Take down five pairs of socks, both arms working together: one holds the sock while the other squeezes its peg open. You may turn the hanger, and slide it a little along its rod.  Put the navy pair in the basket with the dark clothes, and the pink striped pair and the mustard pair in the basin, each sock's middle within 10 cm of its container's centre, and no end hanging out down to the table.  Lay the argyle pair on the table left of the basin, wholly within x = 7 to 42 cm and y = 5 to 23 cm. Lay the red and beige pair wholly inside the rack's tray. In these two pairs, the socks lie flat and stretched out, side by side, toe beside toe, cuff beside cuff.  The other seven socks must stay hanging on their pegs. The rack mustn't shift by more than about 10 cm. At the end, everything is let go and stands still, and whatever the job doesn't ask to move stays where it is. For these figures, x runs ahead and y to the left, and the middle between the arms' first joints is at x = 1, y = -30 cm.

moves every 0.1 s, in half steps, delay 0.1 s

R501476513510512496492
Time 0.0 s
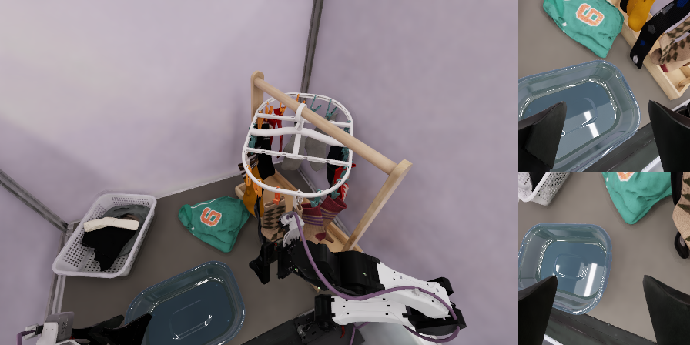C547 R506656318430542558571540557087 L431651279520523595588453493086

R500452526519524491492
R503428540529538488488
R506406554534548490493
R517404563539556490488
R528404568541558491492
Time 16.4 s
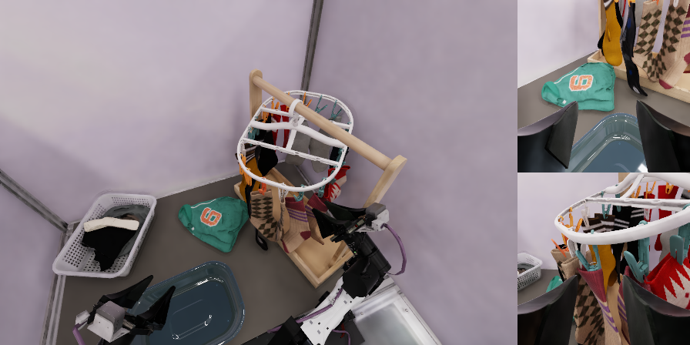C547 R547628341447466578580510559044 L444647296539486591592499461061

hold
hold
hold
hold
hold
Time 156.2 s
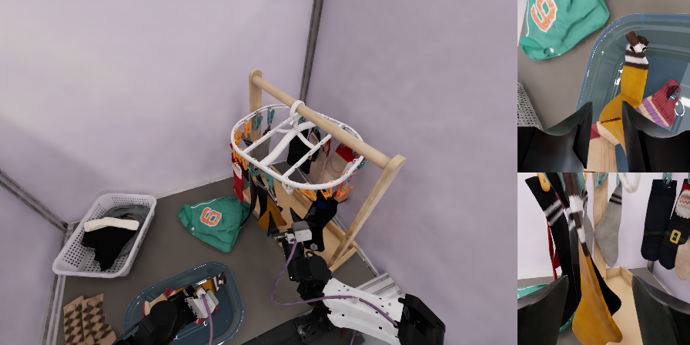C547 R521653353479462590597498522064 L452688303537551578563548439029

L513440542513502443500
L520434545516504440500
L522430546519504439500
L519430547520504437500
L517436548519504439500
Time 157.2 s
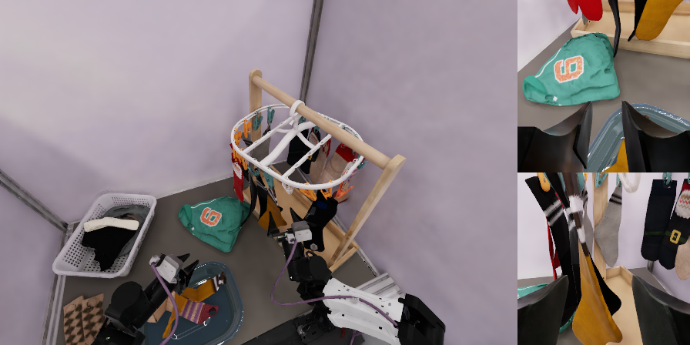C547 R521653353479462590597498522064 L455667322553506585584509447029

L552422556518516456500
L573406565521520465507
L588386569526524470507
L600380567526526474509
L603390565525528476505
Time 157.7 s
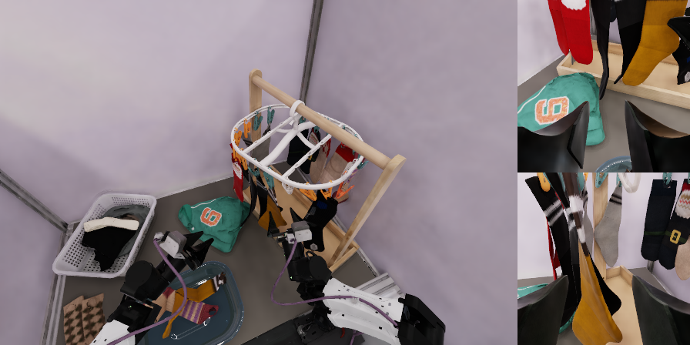C547 R521653353479462590597498522064 L468654336560489579579498439037

L599402563522528479507
L598410562519528480500
L598412562518528482507
L598412560518528482500
L598416560516528483507
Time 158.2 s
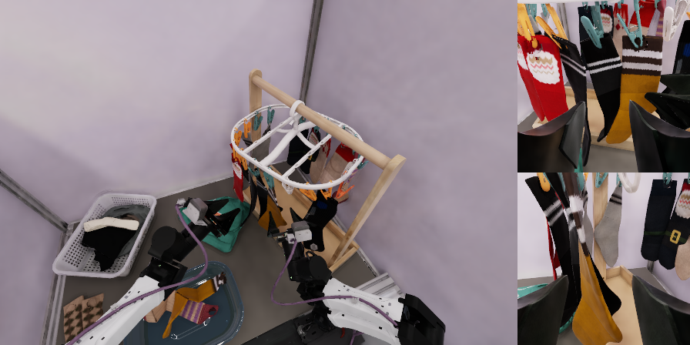C547 R521653353479462590597498522064 L488636352569473567569499428048

L598420560515528485500
L569450537509520489500
L537484515500514494500
L512514498494508500500
L503514497494506500500
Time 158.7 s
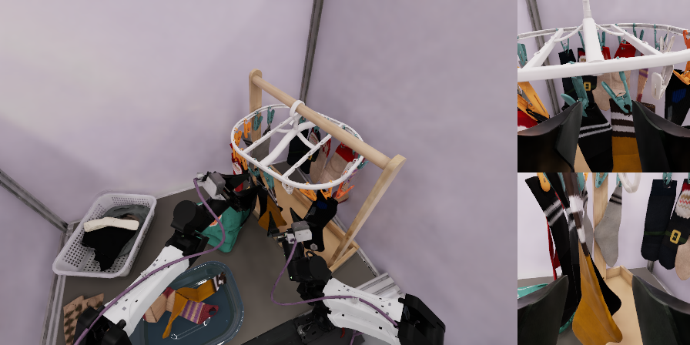C547 R521653353479462590597498522064 L500625360573462556561501421052

L503514499496504500500
L502514501
L502514501
L501514503
L498512504
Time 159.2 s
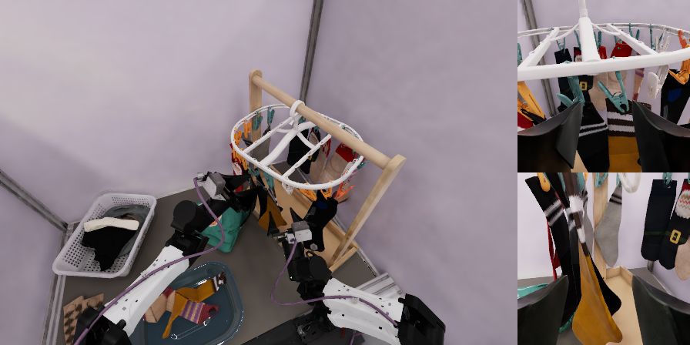C547 R521653353479462590597498522064 L501625359574462555559500420052

L498512504
L498512504
L500512504
L500512504
L500508504
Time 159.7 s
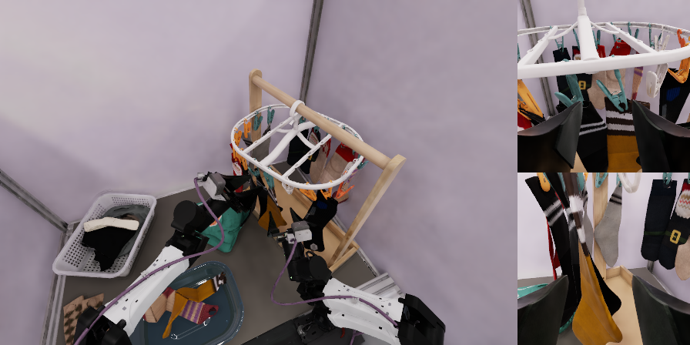C547 R521653353479462590597498522064 L501626359575463555559499419052

L499506502
hold
hold
L498496499
L498494499
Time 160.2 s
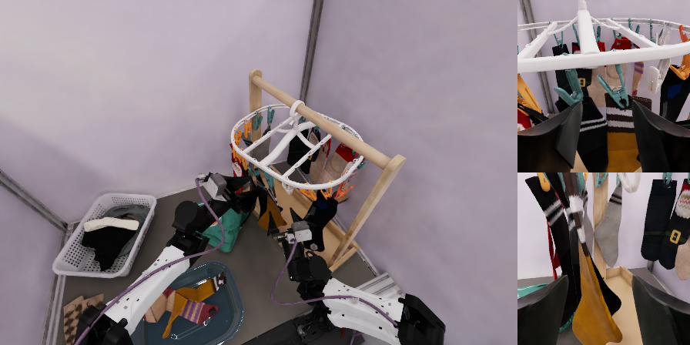C547 R521653353479462590597498522064 L501627359575464555559499419052

L498496499
L500496500
L501494498
L499494497
L498496499
L498496499
R475496503500506500500 L520488510
R451492503500512500500 L541482521500498500500
R451492523500514500500 L552478532
R473486539501516503500 L554484531
R509474536504516510500 L538494522
R520464534506512516500 L525498523497494503500
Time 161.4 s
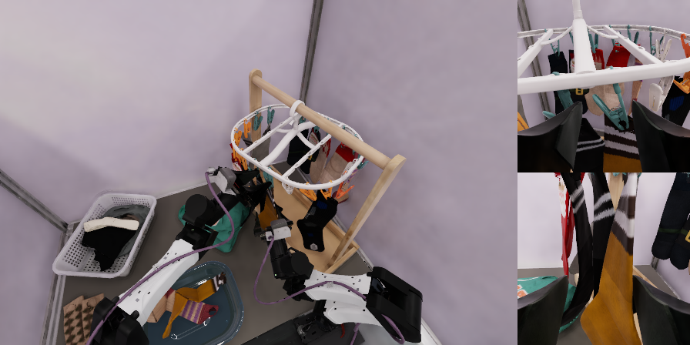C547 R512656357479465591598492519064 L509625363575462554558499419052

R508478532504506512500 L517498522499494502500
R500490532501502507500 L518492518
R493492527500498506500 L521494513
R490492524501496507500 L520492510
R490492520500496504500 L516492509
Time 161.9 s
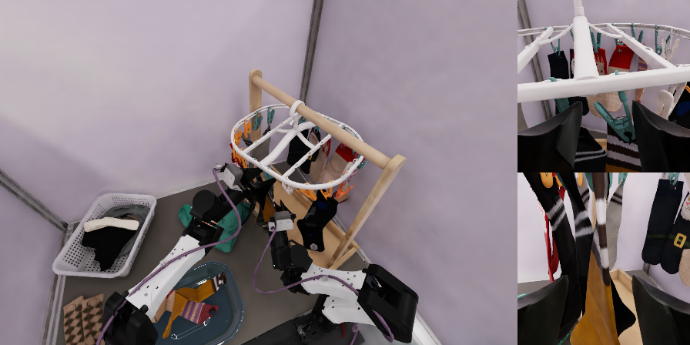C547 R513654362484463592599495515064 L511625366574463556559499420052

R489498515 L510490506
R492496508 L507492505
R493496506 L506492502
R495496507 L506492502
R495498507498500504460 L506492502
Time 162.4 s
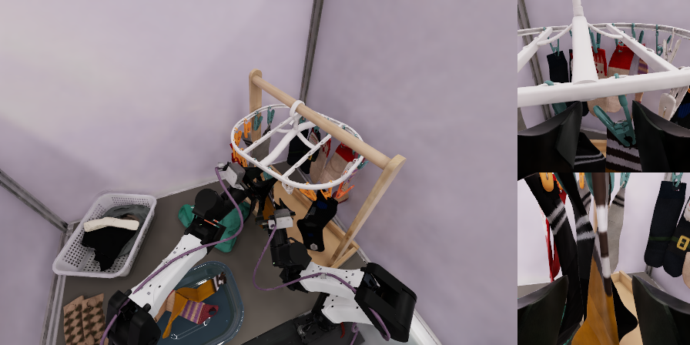C547 R513653363483463591599495516064 L512625367574463556560499420052

R498498506498500504460 L506490500
R498502504499500502460 L504492500
R499502502500500500474 L504496500
R499502502500500500479
R500500500500500500493
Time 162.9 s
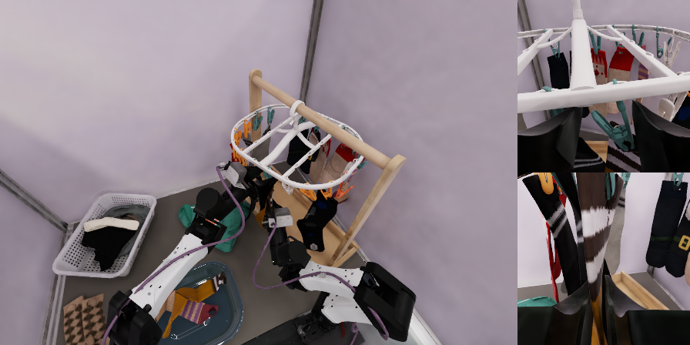C547 R512653364484463591599497516005 L513624367574463556560499420052

hold
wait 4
R497504497
R493506491
R492506488
R496506490
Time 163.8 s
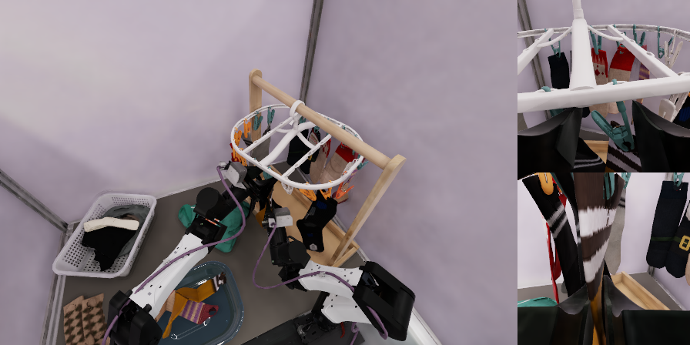C547 R512653364483462591599498517005 L513624368574463557561499420052

R499508491
R504508495
R504508495
R504508495
R504508495
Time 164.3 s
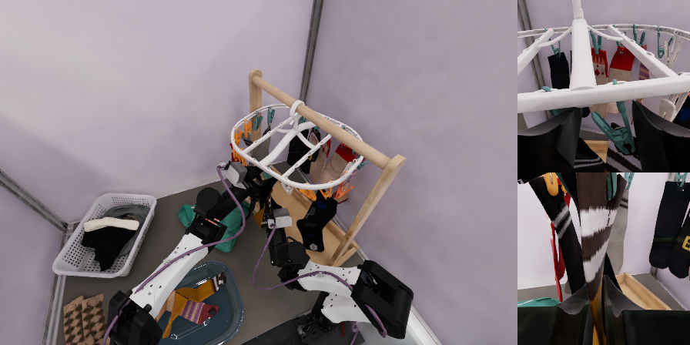C547 R511653364483462591598498518005 L513624368574463557561499420052

R504508495
R505506498
R505506498
R503506499
R503506499
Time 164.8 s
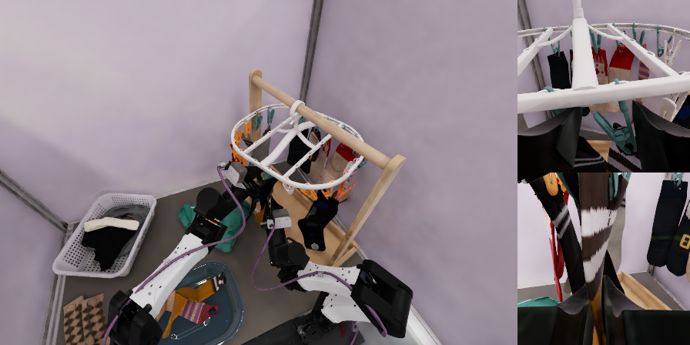C547 R511653363484462591599497516005 L513625368574463557561499420052

R501506498
R501504498
R500504500
R500504500
R500504500 L498498499
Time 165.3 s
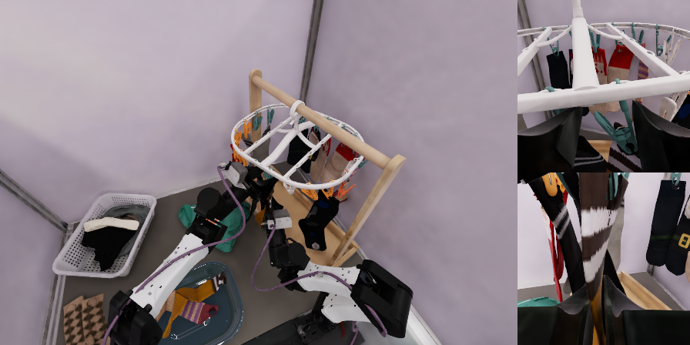C547 R512653363485462591599498516005 L513625368574463557560499420052

R498504499 L498496499
R498504499 L498496499
L498496499
L496496498
L498496499
L498496499
L498496499
L498498499
L498498499
L499500497
L502502494
L502502494
L500502496
L500502496500500500460
L502502496500500500460
L496500500500498500471
R502488501 L492504503499496502492
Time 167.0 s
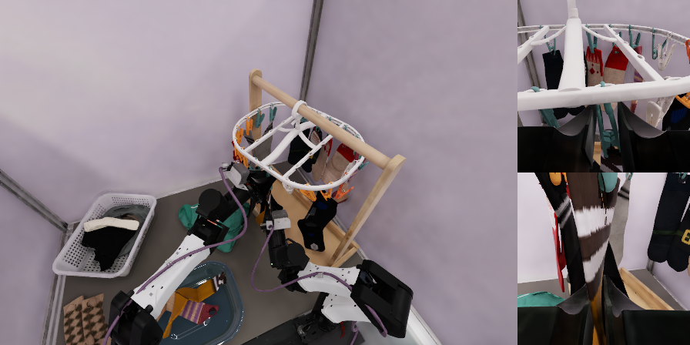C547 R511656363483465592599495516005 L514625367574463556560498420019

R504484502504500506496 L496500498501500503494
R504484500504500506496 L497498497501500503494
R504484500504500506496 L497498497501500503494
R504484500504500506496 L497498497501500503504
R504484500504500506496
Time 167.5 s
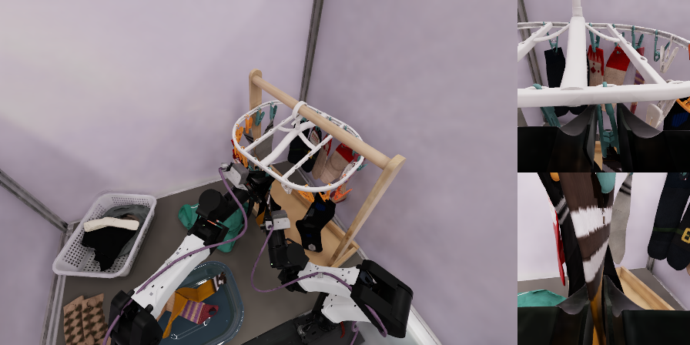C547 R511656363483465592599495516005 L514625367574463557560498420018

R503484499504500506496
R502486501
R500488500
R500490500
R498492499
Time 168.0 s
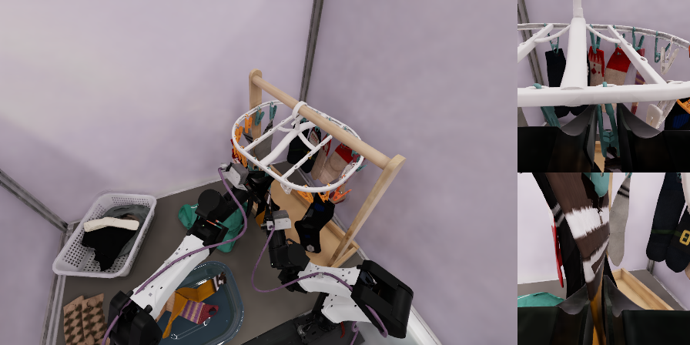C547 R512655363484463592599496516005 L514625367573463557561498421018

R497494501
R497494501
R497494501
R497496501
R497496501
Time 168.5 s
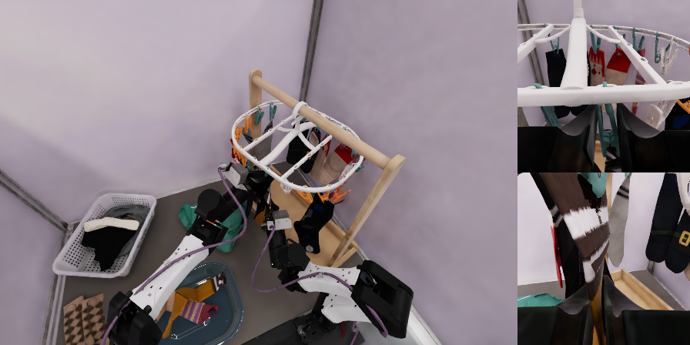C547 R512654363484463591599497516005 L514625367574463557561499421018

L504504500
L504504500
L504504500
L504504500
L504504500
L504504500
L504504502
L502504501
L502504501
L502504501
L502504501
L501504503
L502504501
R501504498 L501498498
R502510496 L498492495
R502516494 L494486493
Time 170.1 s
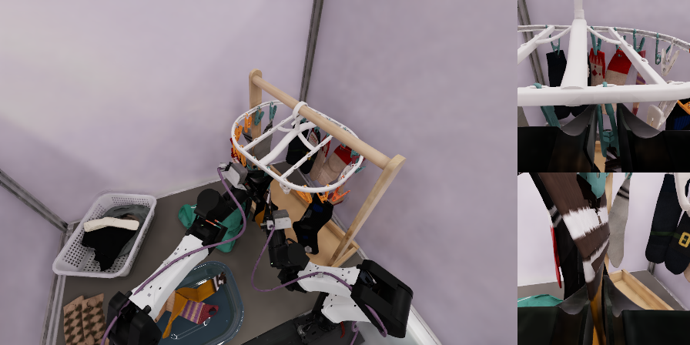C547 R511654363484463591599497516005 L513624367574463557561499421018

R502522494 L493482491
R510520465499500497496 L493482491
R516518435495498496496 L496482490
R522516410494498493496 L495484491
R533522427492506492496 L497484492
